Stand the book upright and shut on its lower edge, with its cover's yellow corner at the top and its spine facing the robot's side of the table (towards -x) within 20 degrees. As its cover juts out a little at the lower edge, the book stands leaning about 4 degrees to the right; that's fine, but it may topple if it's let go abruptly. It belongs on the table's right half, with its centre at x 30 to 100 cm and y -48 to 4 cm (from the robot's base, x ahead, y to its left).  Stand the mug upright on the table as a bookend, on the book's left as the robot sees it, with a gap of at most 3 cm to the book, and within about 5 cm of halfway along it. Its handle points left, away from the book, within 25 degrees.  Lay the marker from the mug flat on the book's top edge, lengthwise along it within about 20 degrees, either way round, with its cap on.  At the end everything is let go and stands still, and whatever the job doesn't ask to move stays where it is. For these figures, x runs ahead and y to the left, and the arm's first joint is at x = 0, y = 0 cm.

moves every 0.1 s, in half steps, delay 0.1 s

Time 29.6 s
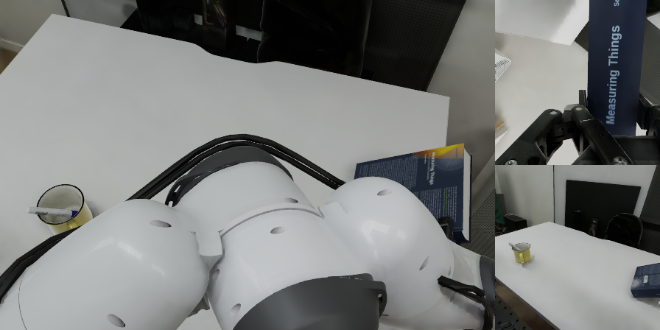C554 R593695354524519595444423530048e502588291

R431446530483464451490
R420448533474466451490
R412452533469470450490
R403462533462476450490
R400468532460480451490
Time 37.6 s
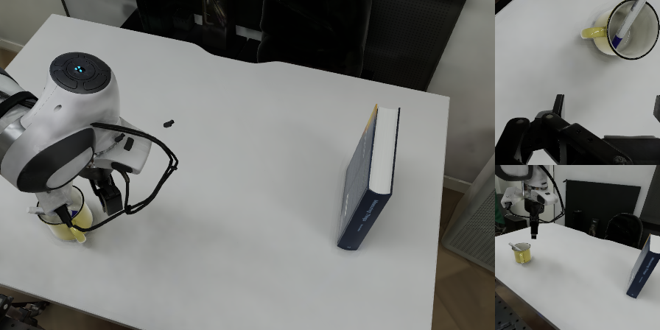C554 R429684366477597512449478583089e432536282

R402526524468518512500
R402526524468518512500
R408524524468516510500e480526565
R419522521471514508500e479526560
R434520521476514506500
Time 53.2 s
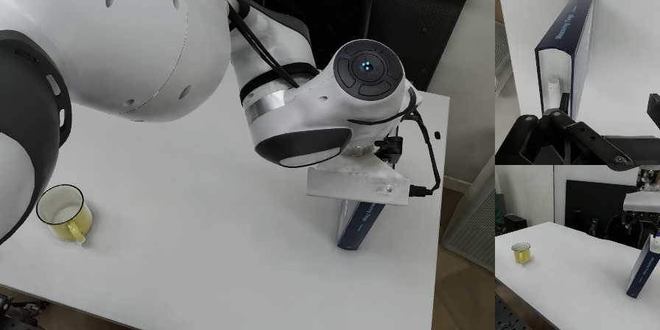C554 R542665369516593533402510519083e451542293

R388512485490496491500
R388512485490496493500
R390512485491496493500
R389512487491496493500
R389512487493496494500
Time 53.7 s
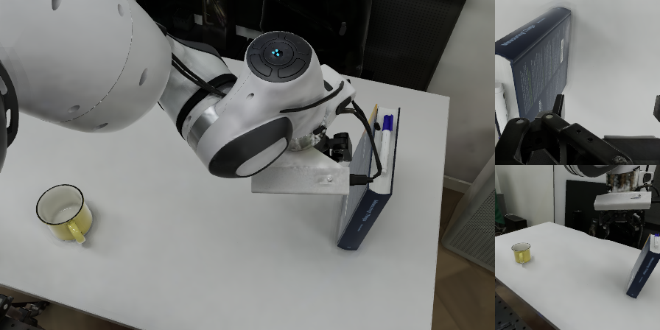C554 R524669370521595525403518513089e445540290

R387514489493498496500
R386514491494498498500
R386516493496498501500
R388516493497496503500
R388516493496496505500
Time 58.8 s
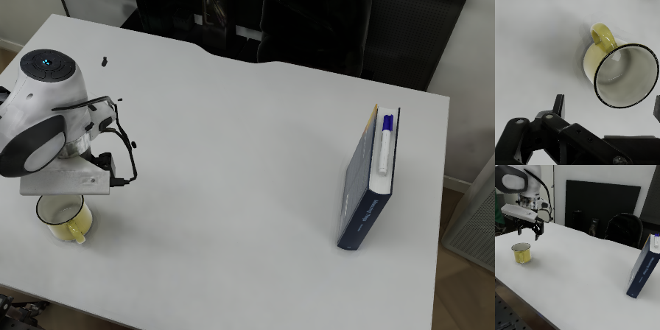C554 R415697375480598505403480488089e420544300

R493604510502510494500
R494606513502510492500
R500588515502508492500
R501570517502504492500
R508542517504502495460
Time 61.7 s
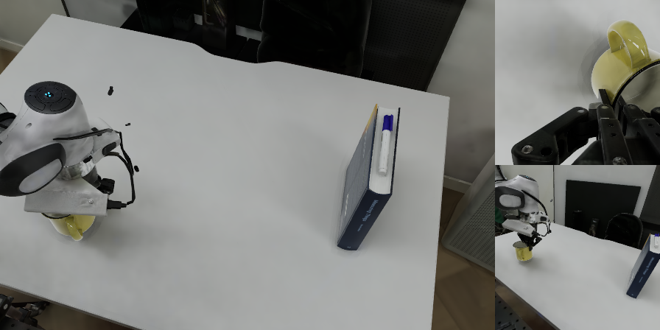C554 R416711376486599507401485502009e415553311

R570464511502552507491
R572470516505556505491
R573472521505558505491
R574474525507560504491
R577474528507560504491
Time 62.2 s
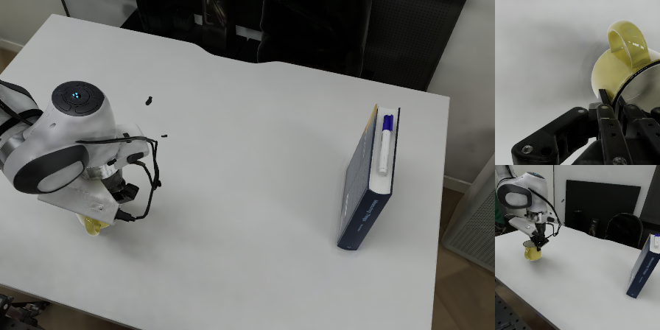C554 R430709375488599510407485532009e419552310

R579476529508560502491
R582480527508558502491
R581482529508558502491
R583486530508560502491
R584488532506560500491e504510514
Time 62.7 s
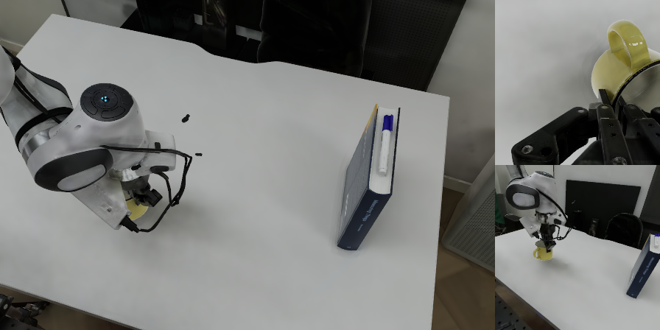C554 R445708376492599514424485563009e422552311

R587488537506560500491e501514517
R586490541508560500491
R581492544508558500491
R581492544508558500491
R581492544506558500491
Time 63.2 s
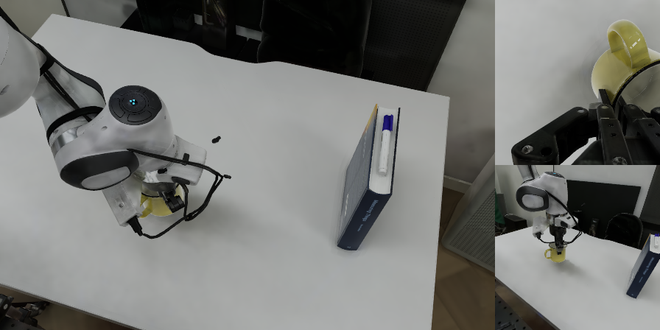C554 R461708376499599516451485586009e423553313

R583492544506558500491
R583494544506558502491
R581494544506558502491
R584494542506556502491
R584494540506556502491
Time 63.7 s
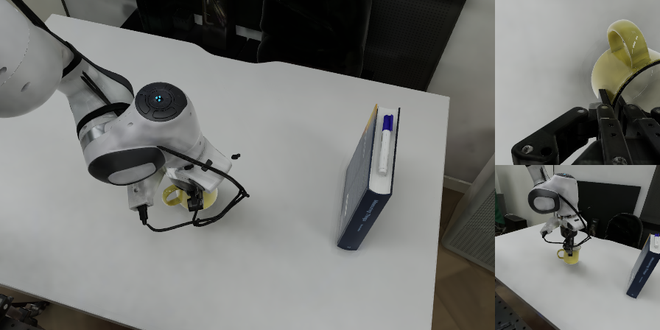C554 R476708378506598516486485598009e423557317

R586496541504554501491
R587496539504554501491
R589496540504554501491
R589496540504556499491
R589496540504556499491
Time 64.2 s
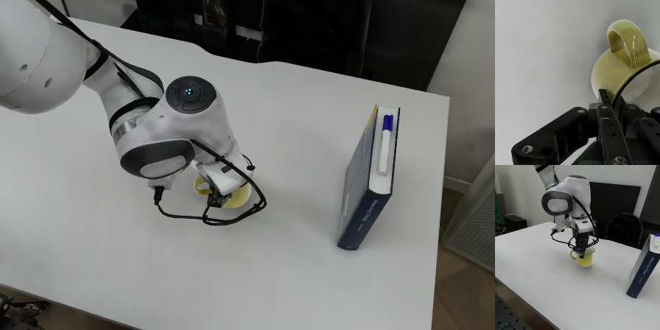C554 R491708379511598514521484596009e423562322

R589496540504556499491
R589496540504554499491
R589496540502554501491
R591496538502554501491e501562540
R592500536502550501491
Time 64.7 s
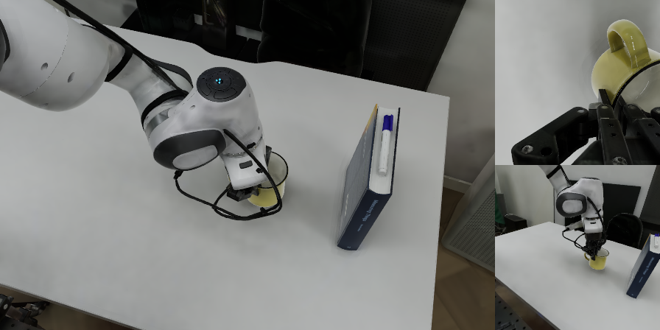C554 R505708380516598509554484582009e422569327

R593504533502544499491
R588512527502532499491
R588518521502522501491
R583522515504512501491
R577522514503506503491
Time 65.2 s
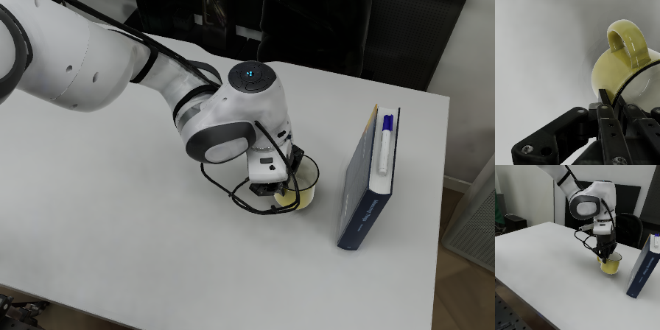C554 R519710380519598504572483567009e424578332

R563518518505504504491
R550518522507500504491
R536518527507498504491
R529516529507496504491
R525514530507496504491
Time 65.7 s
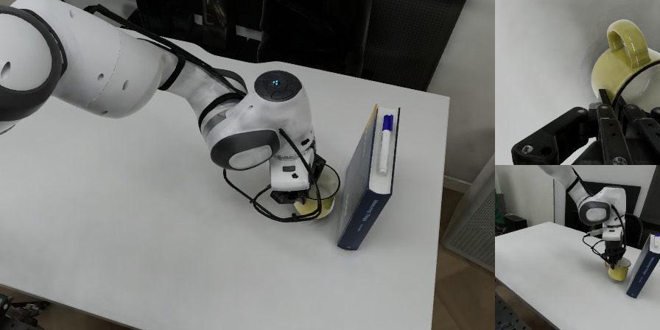C554 R529713378520598502574483565009e430583335

R520510531507496504491
R517510530509496505491
R515514529509496507491
R513516529509496507491
R513514529509496505491
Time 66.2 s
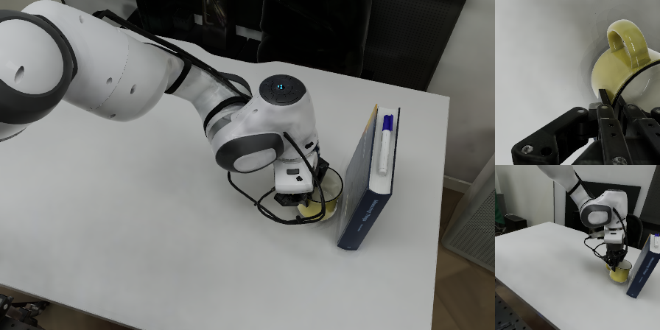C554 R531716378520598502574483565009e432585336

R513508529509496505491
R512504530509496505491
R510504530509496505491
R511504528509496505491
R509504527507496504491
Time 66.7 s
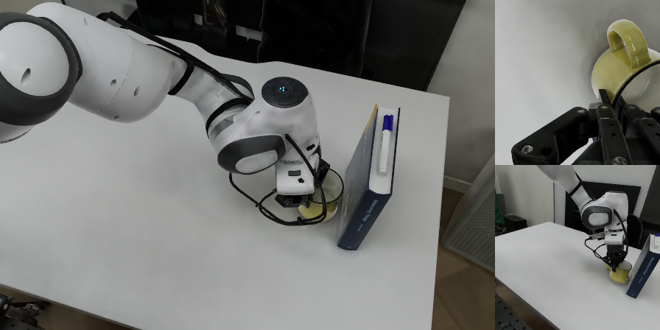C554 R531717378520598502574483565009e433586336

R508504523507496504491
R506502516
R502502509
hold
R496500501
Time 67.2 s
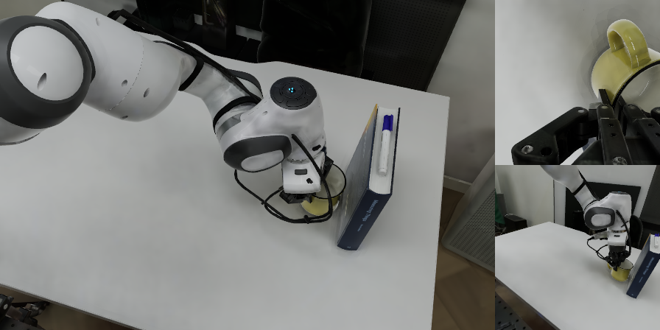C554 R533717381518598506573482565009e436587336

R494500498
R494500498
R494500498
R495500496
R495500496
R495500496
R495500496
R495500496
R495500496498500499527
R497500497498500499527
R497498495498500499526
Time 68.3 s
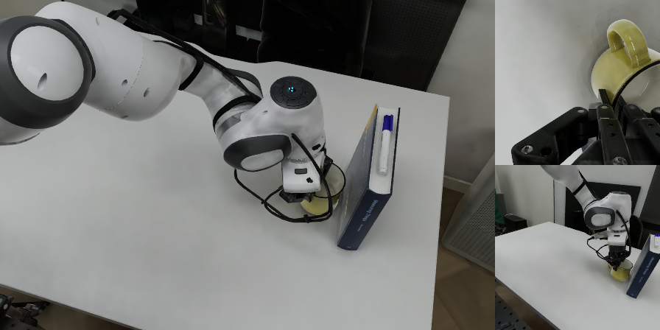C554 R533717382518598506573482566013e436587336

R502496494498502499517
R501472490498502499509
R497448489
R489428488
R477416487
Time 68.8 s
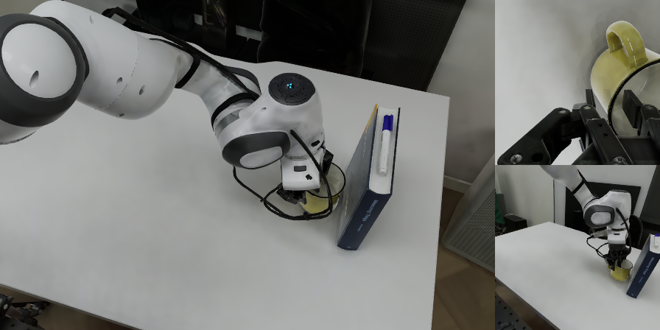C554 R533713382519598506573482566035e433585336

R460416480499502502517
R449420475499502502517
R438426470499502504533
R431432466499502504524
R429434465499502504534
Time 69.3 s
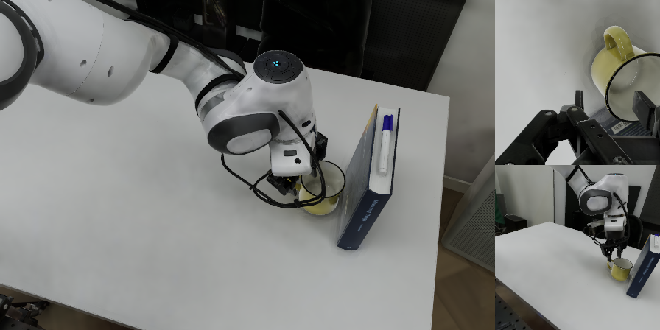C554 R527702381520598506572481566059e426577332

R427436465499502504525
R446452470499502502517
R465466478501502502508
R484478483
R499484487
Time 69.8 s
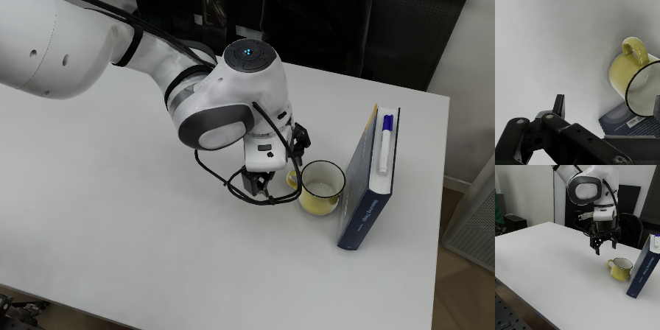C554 R516695377518598506573482566089e419569326

R504484493
R505484497
R504486499
R504488501
R502494501
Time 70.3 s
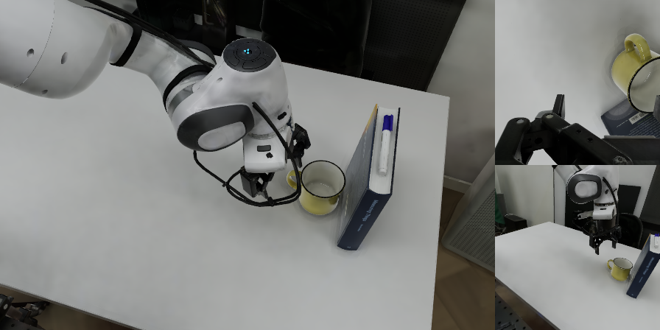C554 R516693376518598505573483566089e419567325

hold
hold
R502504501
R499506502
R499506502
R501504502
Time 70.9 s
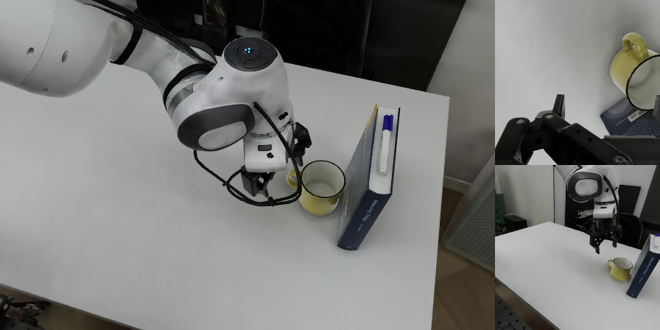C554 R516692376518598506573482566089e420565324

R502504501
R504502501
hold
hold
hold
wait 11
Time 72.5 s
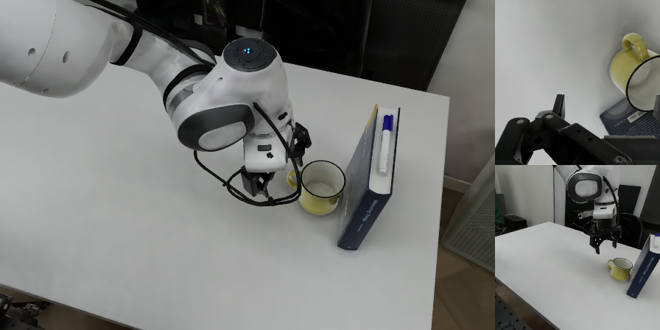C554 R517693376519598506573482566089e420566324

done
